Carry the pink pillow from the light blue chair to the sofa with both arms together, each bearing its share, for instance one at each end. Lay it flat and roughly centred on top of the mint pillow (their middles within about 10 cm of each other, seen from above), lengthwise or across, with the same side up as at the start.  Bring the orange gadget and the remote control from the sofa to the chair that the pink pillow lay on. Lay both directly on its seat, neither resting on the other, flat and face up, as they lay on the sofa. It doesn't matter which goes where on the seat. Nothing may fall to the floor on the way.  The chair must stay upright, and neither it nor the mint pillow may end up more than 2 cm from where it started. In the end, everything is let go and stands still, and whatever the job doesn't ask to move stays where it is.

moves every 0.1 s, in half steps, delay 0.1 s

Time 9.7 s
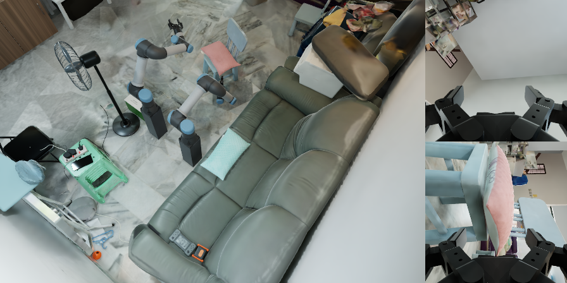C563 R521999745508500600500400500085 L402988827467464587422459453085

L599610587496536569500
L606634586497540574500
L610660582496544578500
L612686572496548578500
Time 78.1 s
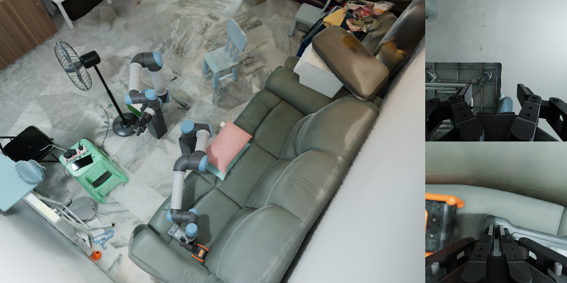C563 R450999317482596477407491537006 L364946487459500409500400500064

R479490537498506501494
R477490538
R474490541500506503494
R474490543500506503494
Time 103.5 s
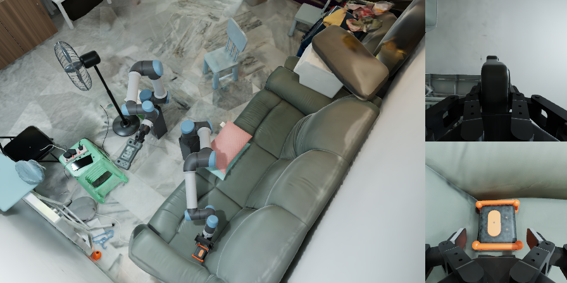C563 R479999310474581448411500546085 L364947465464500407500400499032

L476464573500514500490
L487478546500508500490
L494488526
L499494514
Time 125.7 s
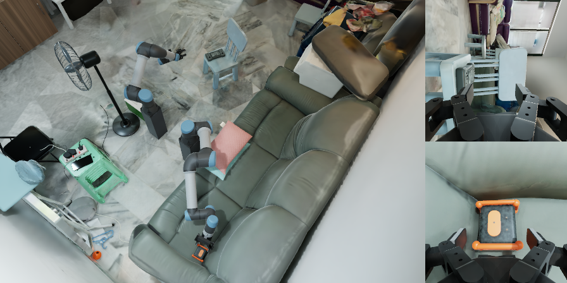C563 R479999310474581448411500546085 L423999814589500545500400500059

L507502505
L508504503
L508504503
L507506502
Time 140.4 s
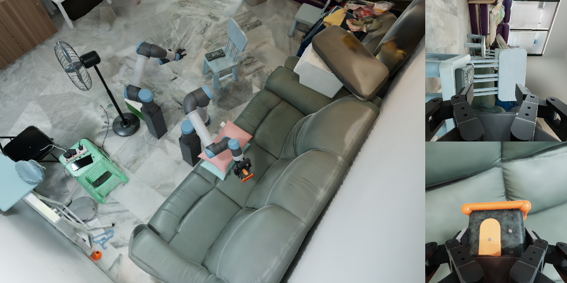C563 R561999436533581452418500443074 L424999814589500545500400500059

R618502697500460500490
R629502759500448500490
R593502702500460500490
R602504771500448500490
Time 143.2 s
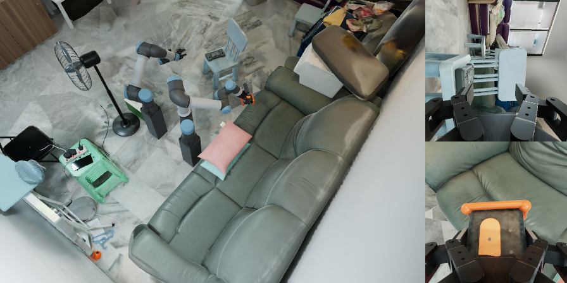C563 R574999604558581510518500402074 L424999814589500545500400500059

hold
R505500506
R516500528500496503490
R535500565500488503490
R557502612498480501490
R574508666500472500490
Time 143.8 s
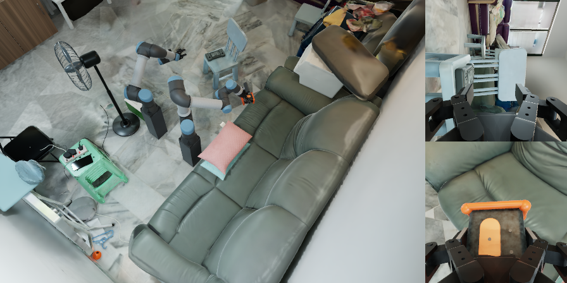C563 R575999607558581512520500402074 L424999814589500545500400500059

R584518723500464500490
R586534780500458500490
R565532732500466500490
R554552773500460500490
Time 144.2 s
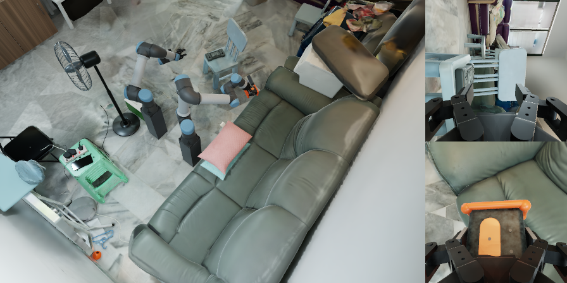C563 R585999631555581519533500406074 L424999814589500545500400500059

R533544704500472500490
R521566760500464500490
R511554702500472500490
R492584769500464500490
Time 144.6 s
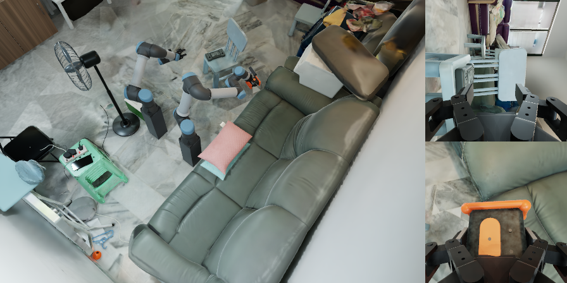C563 R590999663551581528548500412074 L424999814589500545500400500059

R489568710500472500490
R458602779500464500490
R463584717500472500490
R424620779500464500490
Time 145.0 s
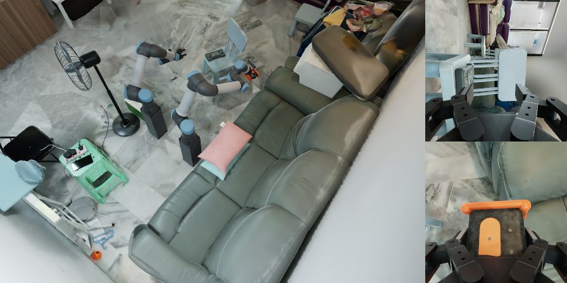C563 R588999688548581534558500418074 L424999814589500545500400500059

R435598715500472500490
R391636771500464500490
R408608709500472500490
R359646756500464500490
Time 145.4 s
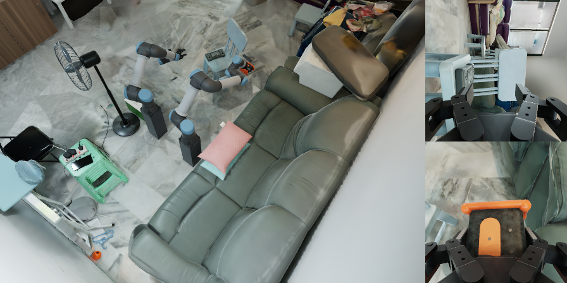C563 R579999718543581540568500427074 L424999814589500545500400500059

R385616694500472500490
R336652732500466500490
R368620675500474500490
R321654702500468500490
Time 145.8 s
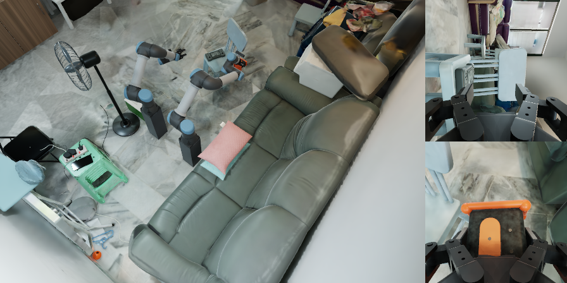C563 R564999745537581545577500436074 L424999814589500545500400500059

R357620650500474500490
R313648669500470500490
R355614626500476500490
R319638636500472500490
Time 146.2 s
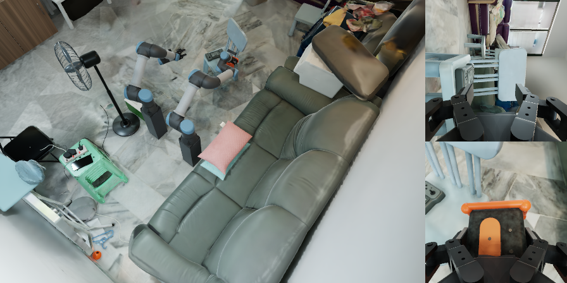C563 R545999766532581549584500446074 L424999814589500545500400500059

R361606599500480500490
R334622604500476500490
R323626598500476500490
R326622589500478500490
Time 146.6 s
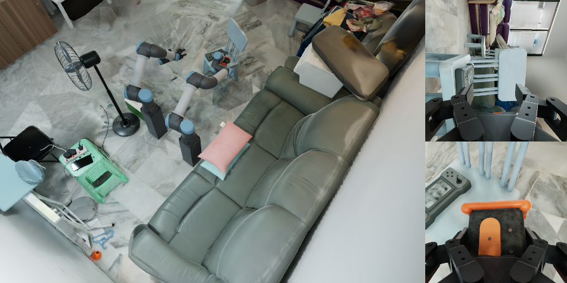C563 R526999780527581552589500455074 L424999814589500545500400500059

R355602570500482500490
R399572545500488500490
R440544525500492500490
R471524512
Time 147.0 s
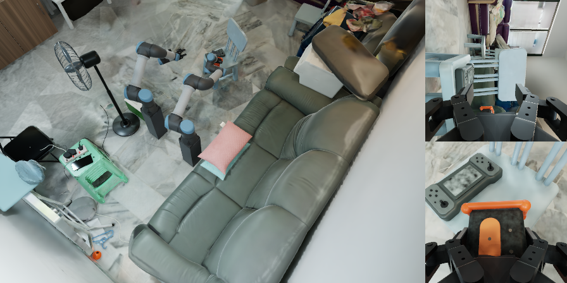C563 R506999789522581554593500462074 L424999814589500545500400500059

R487512506
R495508504
R498506501
R500504500
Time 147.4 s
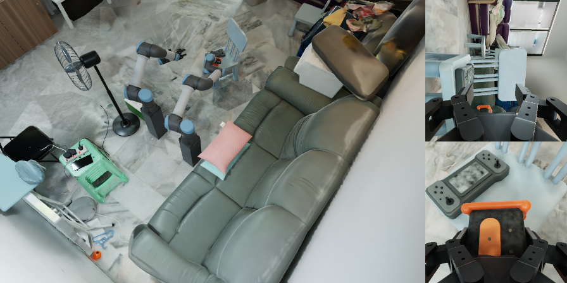C563 R505999790522581554593500463074 L424999814589500545500400500059

hold
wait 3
R505506506
R514522519
R526544536
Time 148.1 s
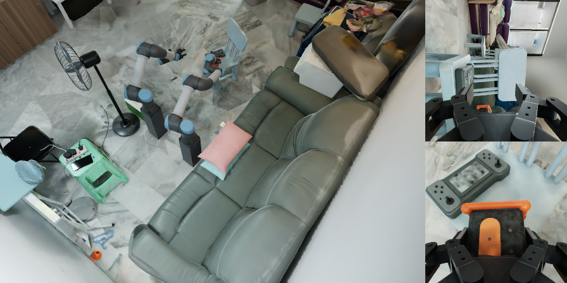C563 R505999790521581554593500464074 L424999814589500545500400500059

R535566547500502500490
R539580545
R538582538
R529568525
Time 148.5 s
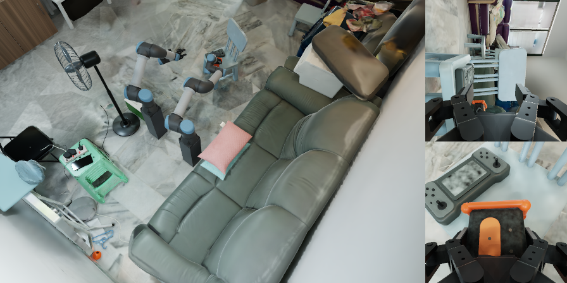C563 R509999796522581555593500463074 L424999814589500545500400500059

R520548514
R512530505
R507516502
R506508500
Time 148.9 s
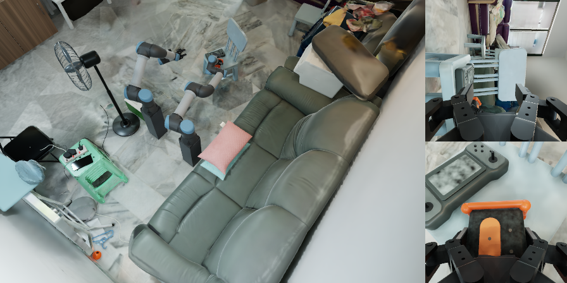C563 R511999798522581555593500463074 L424999814589500545500400500059

R504504499
R504502499
hold
R502502499
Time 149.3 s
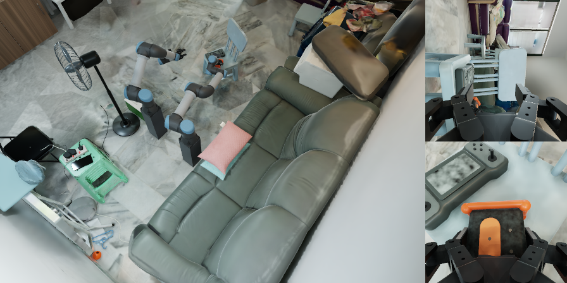C563 R511999798522581554593500463074 L424999814589500545500400500059

R502504499
R500506500
R500506500
R500506500
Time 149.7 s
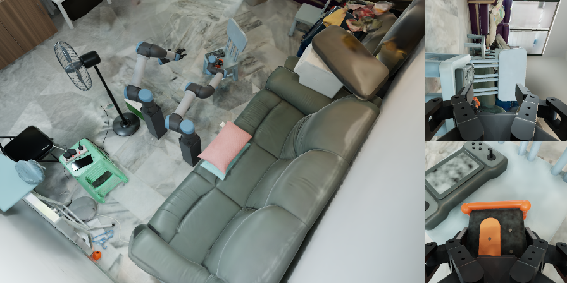C563 R511999798522581554593500463074 L424999814589500545500400500059

R500506500
R500506500
R498506501
R498506501
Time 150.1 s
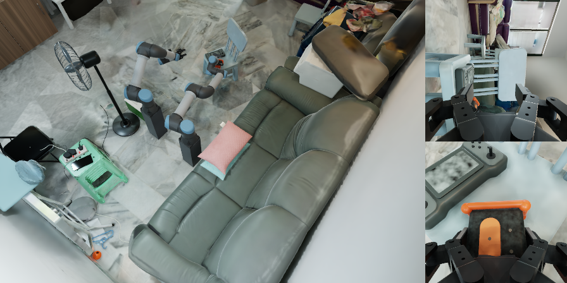C563 R511999798522581554593500463074 L424999814589500545500400500059

R498504501
R498504501
R497504500
R497506500
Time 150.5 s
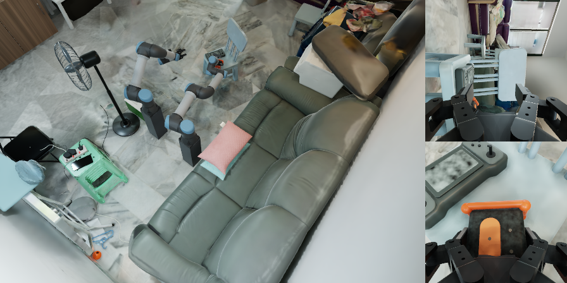C563 R511999798522581554593500463074 L424999814589500545500400500059

R497506500
R498506501
R498504501
R498506501
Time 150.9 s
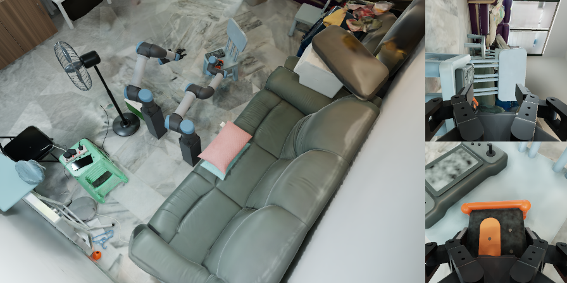C563 R511999798522581554593500463074 L424999814589500545500400500059

R500500500
hold
hold
hold
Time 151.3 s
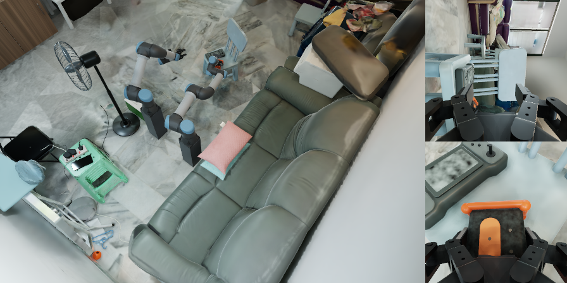C563 R511999798522581555593500463074 L424999814589500545500400500059

R500500500500500500514
R500500500500500500511
R500500500500500500511
R500500500500500500511
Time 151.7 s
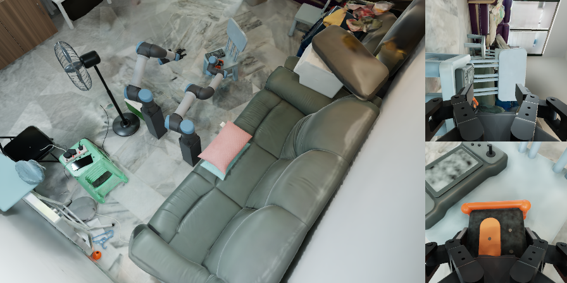C563 R512999798522581555593500463074 L424999814589500545500400500059

R500500500500500500511
hold
hold
hold
